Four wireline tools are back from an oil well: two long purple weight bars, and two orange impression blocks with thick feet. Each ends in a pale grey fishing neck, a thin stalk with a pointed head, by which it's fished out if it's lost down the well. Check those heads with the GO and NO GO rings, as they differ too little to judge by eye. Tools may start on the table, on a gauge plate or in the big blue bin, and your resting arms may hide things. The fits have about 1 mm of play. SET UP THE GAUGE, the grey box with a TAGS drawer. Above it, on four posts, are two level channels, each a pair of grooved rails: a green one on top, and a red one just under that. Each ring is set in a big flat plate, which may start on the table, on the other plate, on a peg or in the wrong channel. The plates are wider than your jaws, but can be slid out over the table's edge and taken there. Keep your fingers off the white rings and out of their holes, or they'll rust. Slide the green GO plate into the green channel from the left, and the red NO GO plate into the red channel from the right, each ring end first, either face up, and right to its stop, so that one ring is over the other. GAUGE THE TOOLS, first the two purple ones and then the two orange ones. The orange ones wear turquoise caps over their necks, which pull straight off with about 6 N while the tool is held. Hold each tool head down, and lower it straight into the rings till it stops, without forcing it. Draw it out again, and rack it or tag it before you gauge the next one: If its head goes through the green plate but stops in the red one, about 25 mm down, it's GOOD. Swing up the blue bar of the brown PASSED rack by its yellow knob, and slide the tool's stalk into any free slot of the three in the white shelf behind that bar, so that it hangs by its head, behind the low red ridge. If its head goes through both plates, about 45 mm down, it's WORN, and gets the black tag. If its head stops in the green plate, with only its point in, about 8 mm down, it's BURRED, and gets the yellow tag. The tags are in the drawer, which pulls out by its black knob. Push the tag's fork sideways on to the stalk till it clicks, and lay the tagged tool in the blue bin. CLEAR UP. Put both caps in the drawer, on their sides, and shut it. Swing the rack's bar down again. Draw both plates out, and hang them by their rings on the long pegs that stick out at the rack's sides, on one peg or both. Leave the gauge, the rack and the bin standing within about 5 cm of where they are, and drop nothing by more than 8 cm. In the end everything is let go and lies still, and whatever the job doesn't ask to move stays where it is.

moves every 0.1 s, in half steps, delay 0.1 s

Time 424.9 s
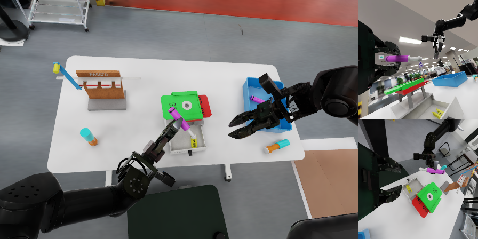C565 R573658310438577484530541586047e667589267 L525653319557472577491591539024e443609236

R547526496503496493500 L455522520495496489490
R545526495501494494500 L455522520493494487490
R555530498504492495500 L447524523490494480490
R569538497503492493500 L440530526490494480490
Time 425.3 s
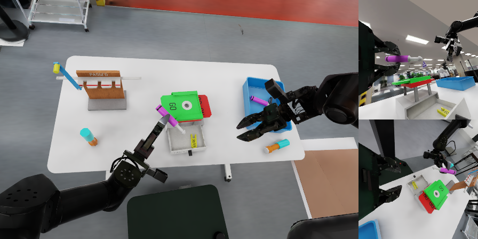C565 R583663310442580484527537589047e671587263 L514657323551470581502594534024e443610235

R549528497501496494500 L461520518493496487490
R548528498501496494500 L464520518493496487490
R557532501504492495500 L458520520492496481490e507518490
R570538499504492492500 L450524523490494480490e509520489
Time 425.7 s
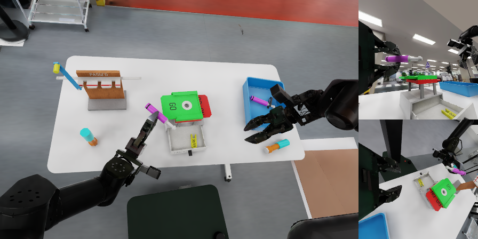C565 R594669310446582483523534591047e674585260 L505662328544468584513595529024e444612235

R548526495501496494500 L463520514492496486490
R547526496501494494500 L468518513492496486490
R557532501505490494500 L462518520490494480490
R568538498504492492500 L456522521491494477490
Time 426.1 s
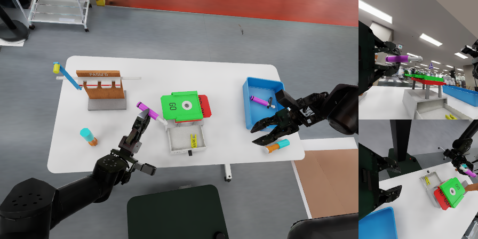C565 R605674310450585483519530594047e676584257 L497666331537469587524594523024e446615233

R568538496505490489500 L456522521490494475490
R569538497505488489500 L456524521487494472490e517524493
R552528497504492492500 L467518516490494480490e513522488
R554528496506490491500 L462522512488492477490
